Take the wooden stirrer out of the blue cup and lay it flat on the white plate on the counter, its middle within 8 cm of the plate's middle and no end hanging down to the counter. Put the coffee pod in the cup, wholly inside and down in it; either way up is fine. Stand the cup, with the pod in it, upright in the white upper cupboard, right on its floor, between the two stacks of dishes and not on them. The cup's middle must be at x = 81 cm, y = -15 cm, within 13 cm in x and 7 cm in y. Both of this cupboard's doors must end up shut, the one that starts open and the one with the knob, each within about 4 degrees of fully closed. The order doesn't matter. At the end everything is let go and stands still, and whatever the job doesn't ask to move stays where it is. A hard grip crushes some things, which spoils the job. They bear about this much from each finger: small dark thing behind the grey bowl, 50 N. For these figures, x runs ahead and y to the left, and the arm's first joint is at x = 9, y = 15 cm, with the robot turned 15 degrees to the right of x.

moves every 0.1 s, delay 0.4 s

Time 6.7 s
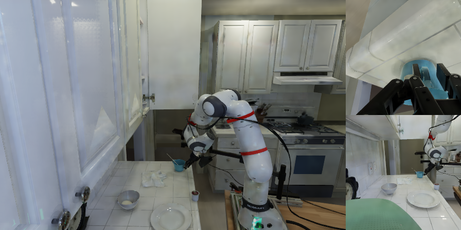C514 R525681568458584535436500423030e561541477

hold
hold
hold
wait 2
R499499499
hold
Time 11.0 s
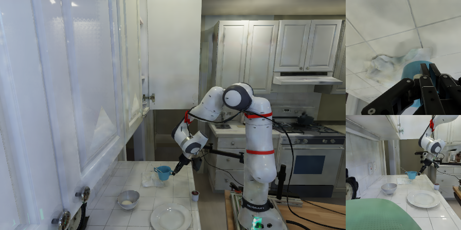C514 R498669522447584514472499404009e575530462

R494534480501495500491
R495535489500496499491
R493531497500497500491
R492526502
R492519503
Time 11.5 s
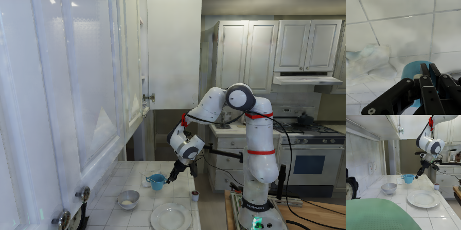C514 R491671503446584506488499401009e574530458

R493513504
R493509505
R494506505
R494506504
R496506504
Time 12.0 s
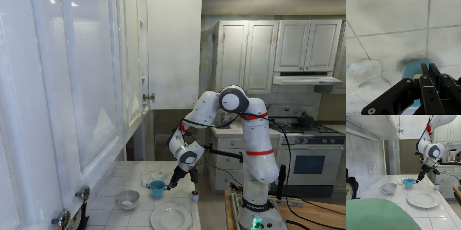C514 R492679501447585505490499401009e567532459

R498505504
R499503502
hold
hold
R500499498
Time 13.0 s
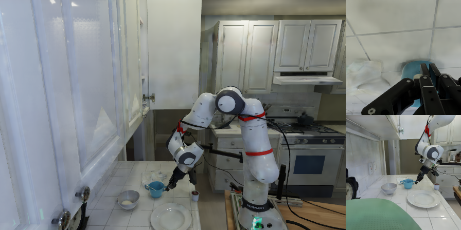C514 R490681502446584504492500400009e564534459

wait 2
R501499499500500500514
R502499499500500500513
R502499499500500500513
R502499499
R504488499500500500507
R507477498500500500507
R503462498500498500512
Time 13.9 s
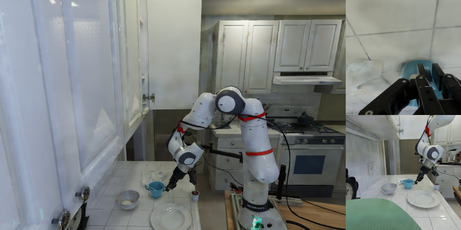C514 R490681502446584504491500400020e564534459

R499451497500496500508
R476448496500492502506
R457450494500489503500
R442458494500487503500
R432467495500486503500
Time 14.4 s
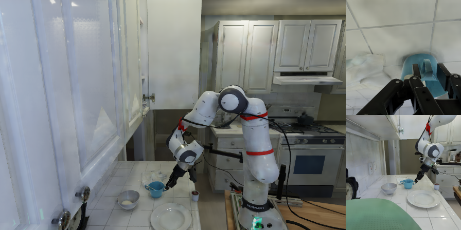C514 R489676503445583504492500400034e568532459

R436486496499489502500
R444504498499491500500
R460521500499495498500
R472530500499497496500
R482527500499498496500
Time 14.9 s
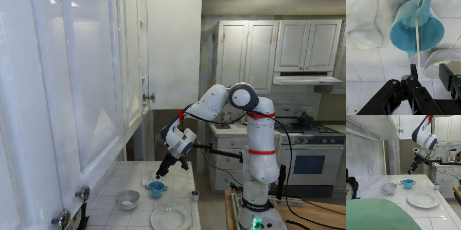C514 R473657501439579497506501400038e576529457

R487520500499499497500
R490513500
R492509499
R493507499
R494507498
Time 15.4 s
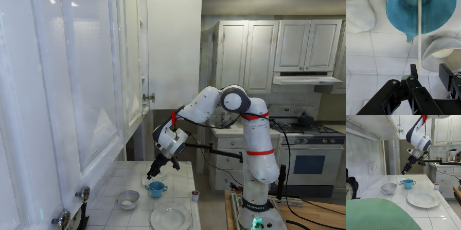C514 R462659500439579493512500401038e568532458

R495508499
R497507499
R499505501
R500502502
hold
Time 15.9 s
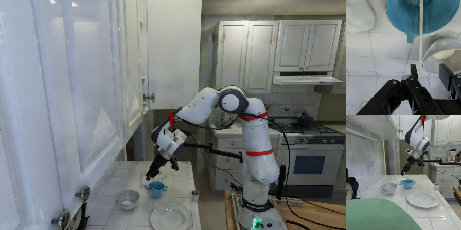C514 R460660500440579493512500401038e565533458

R501497501
R501497499
R501498498
R501498498
R502498498
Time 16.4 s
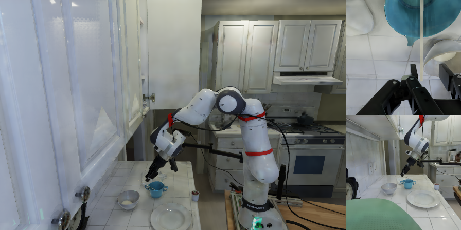C514 R459662501440580492512499401038e563534458

R502498499
R502498499
R502498499
R497505499
R492513499
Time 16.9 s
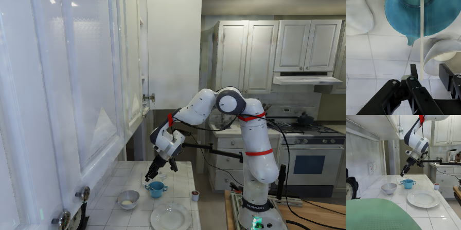C514 R459662500440580492512499401038e563534458

R486521499500499500493
R480529500501499500493
R478530502501499501493
R479528504
R484521505501500501494
R488514506
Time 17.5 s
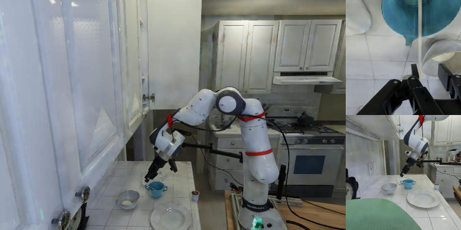C514 R458664499441580491513499401033e562535458

R491508505
R493506505
R494505504
R496505504
R497505503
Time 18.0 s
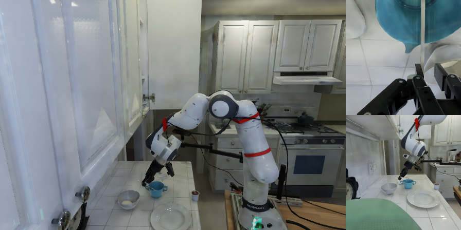C514 R454670499441581491514498401024e556539459

R498504501
hold
hold
R501498499
R501498500
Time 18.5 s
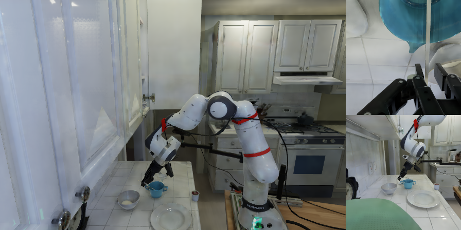C514 R453671500440580491513499401024e554540459

R502497500500500500476
R502496500500500500476
R502496500500500500479
R501496500500500500488
R502496499500500500495
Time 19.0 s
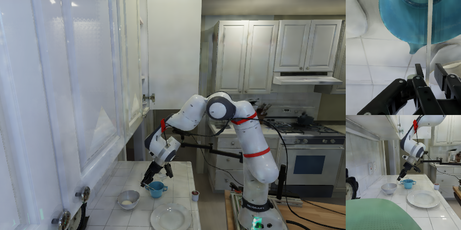C514 R452672500440580491513499401023e553540459

R502496499500500500495
R502496499500500500495
R502496499
R502497499
R503498499
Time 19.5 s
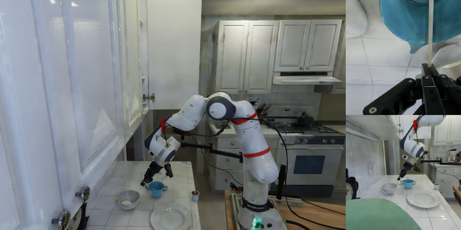C514 R452672500440580491513499401005e553540459

R504500499
R504501499
R504502499
R503501499
hold
hold
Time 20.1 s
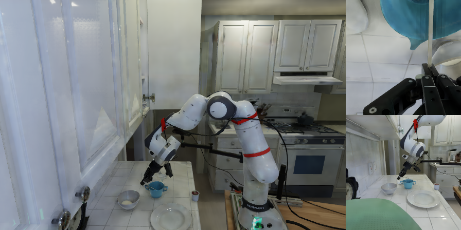C514 R452670500439579492513500401005e554540459

hold
hold
hold
hold
R497491500501500495495
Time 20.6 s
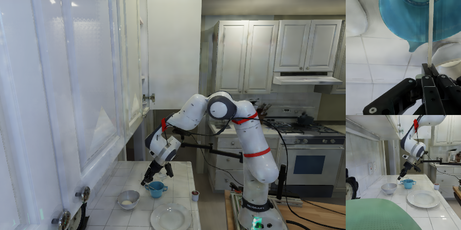C514 R452671500440579491514499401005e554540459

R494482500501500491495
R491471499502501488495
R490470497502502489495
R490466495502502487495
R494474496502502489495
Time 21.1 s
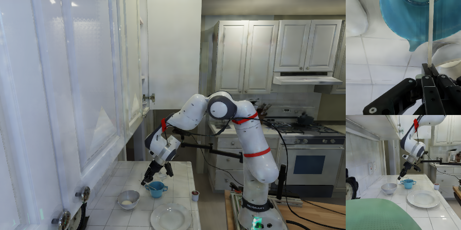C514 R453670500442581491514499401005e555539459

R506483484501502486495
R515492472500501483495
R530506454500501481495
R540516441500501481495
R548523432500501481495
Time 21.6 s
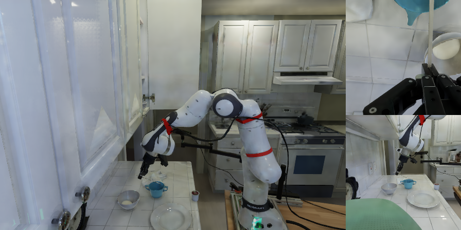C514 R449659498456589495514501401005e559536455

R552526430500501481495
R553525432501501482495
R552523435501501482495
R546524444501501485495
R540527452500501488495
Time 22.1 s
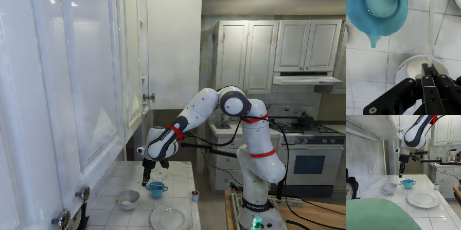C514 R460662480478597498514501401005e564533450

R531533464500501492495
R525538472500501495495
R515538481
R507538487
R500533493e474514491
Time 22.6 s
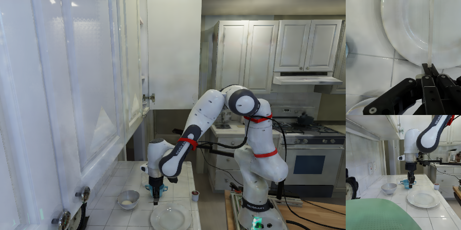C514 R478673457497600500515500401005e568532445

R496528498e475514493
R493520501
R493513503
R492508502
R491505502
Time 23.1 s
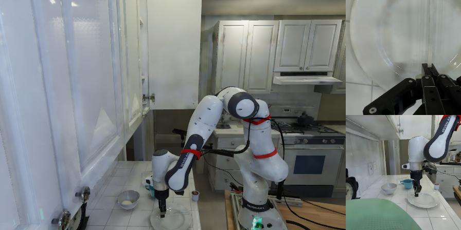C514 R486684449501600500515500401005e564534441

R491505501
R492505501
R492505502
R493504502
R495503502
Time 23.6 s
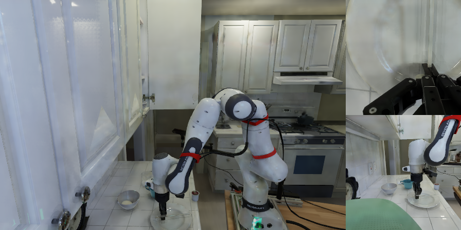C514 R487687449501600501514501401005e561535440

R497502501
hold
hold
R501498499
R501498499
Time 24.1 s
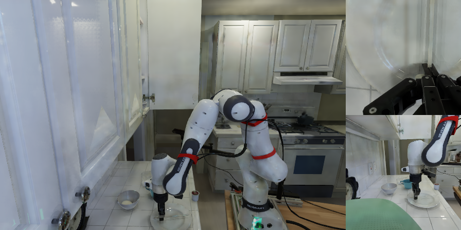C514 R485688450500600500513500401005e560536440

R501498499
R501498499
R501498499
R501498499
R501498499
R501498499500500500517
R501499499500500500517
R501500499500500500516
R502500500500500500507
R503490501
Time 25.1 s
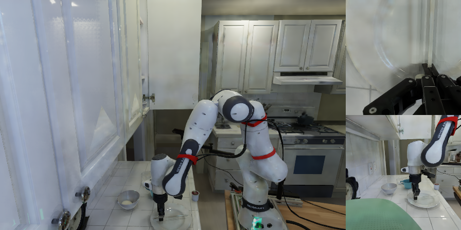C514 R484689450500600500514500401005e559537439

R504479502
R509460506500501500508
R517444510500502499508
R535445521500505497515
R551452530499508497510
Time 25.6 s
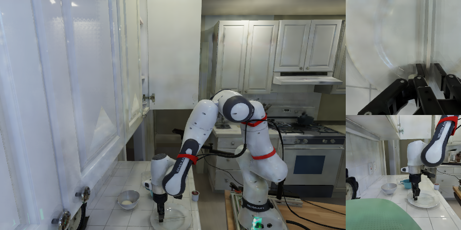C514 R484688450500600500514500401022e561536440

R569469542499512496518
R580484549498514495511
R585493553498516494520
R586496554498516494512
R581497551499516495521
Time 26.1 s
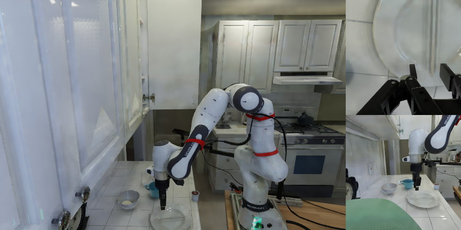C514 R488672457500600501510501401041e575529448

R577497549499515496512
R565500540500512497512
R556504534500509498505
R541506523500505498500
R531507516500503498500
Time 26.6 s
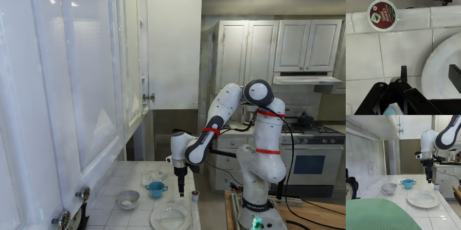C514 R515670480506600499492500400066e595526461

R519505509
R512504506
R508502505
R507502505
R507502505
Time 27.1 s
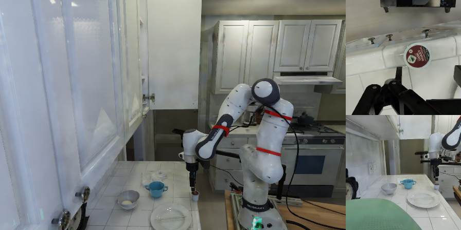C514 R531671491508600497482498402075e607526464

R507502505
R506501504
R504501502
hold
hold
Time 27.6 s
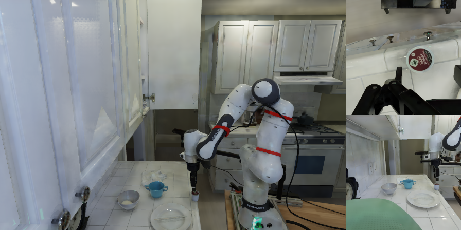C514 R532672492508600497483499402075e607527464

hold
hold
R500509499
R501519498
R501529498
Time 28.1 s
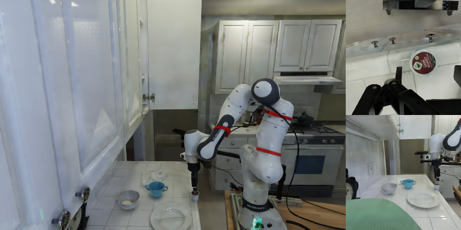C514 R533672493509600498483499401075e607527464

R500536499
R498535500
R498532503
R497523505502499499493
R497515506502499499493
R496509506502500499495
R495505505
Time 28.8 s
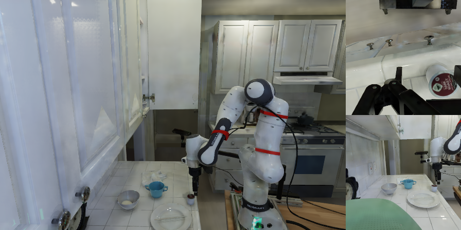C514 R534680491508600496482498402075e600526465

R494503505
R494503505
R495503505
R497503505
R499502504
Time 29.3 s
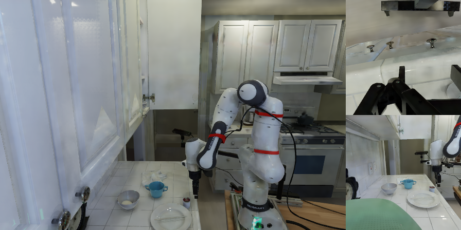C514 R535684491509600498483499401068e592526463

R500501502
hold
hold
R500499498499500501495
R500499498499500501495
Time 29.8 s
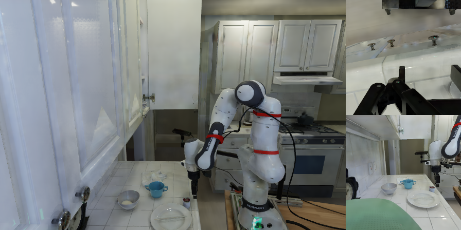C514 R533685492509600499483500402068e589527463

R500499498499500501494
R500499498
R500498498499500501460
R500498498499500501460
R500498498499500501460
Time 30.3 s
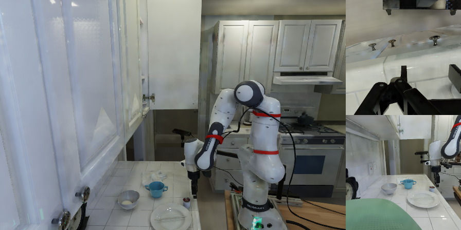C514 R533685493509600499483500402062e588527463

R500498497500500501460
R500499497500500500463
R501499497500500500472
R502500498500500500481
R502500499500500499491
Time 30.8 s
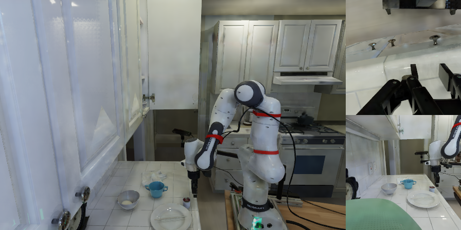C514 R533684493509600499483500401033e589527463

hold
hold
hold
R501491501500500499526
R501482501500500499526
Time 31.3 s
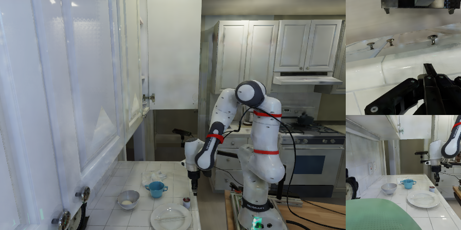C514 R533684492508600498483499401000e590527463

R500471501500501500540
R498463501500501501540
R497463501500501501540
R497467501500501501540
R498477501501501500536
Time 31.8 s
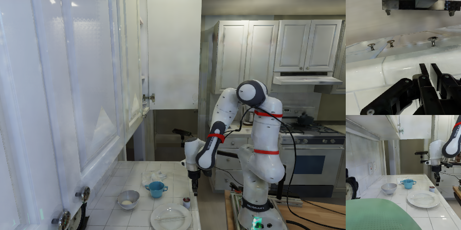C514 R534683492509600498484500401017e593527463

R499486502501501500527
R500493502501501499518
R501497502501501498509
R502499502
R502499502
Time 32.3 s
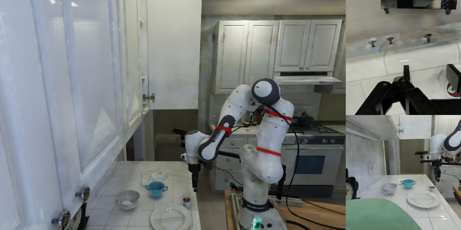C514 R533673491507600497484498401061e609527465

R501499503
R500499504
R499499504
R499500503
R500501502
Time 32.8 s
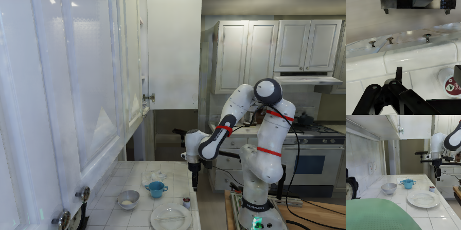C514 R534672491508600497483498402075e610527465

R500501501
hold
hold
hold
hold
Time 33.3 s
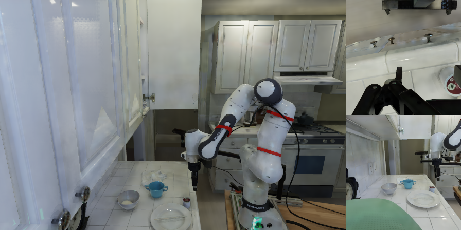C514 R533671492508600498482499402075e610527465

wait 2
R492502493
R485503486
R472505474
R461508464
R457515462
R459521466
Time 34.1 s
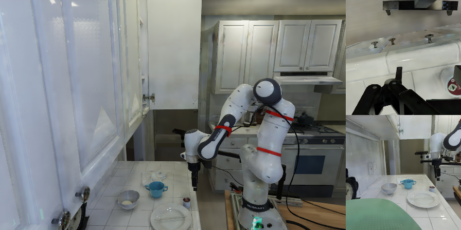C514 R533671492509600498483500402075e609527464

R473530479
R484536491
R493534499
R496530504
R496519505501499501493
